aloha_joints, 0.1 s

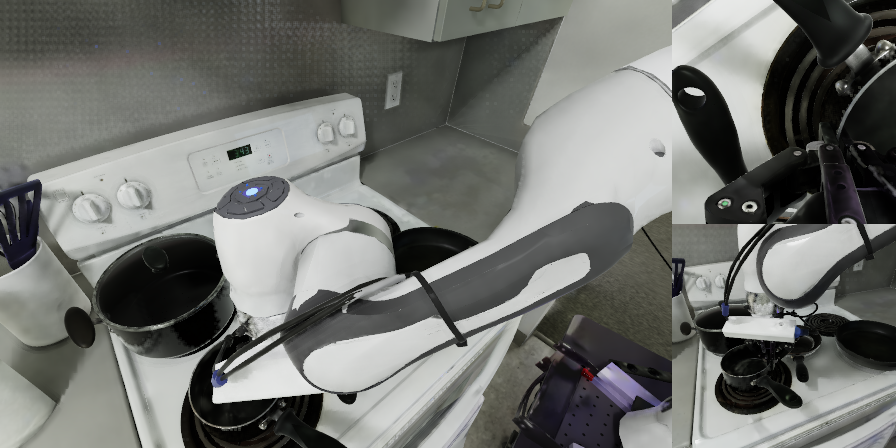R joints 36 26 5 -96 -3 122 80, 511 435 75, -1 1 -100, 64 77 0, 5. Camera 287 548 589, 54 -54 -64, -71 -71 0
[0.629, 0.449, 0.082, -1.678, -0.047, 2.136, 1.399, 0.06]

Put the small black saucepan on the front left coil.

[0.636, 0.422, 0.078, -1.724, -0.061, 2.164, 1.414, 0.00]
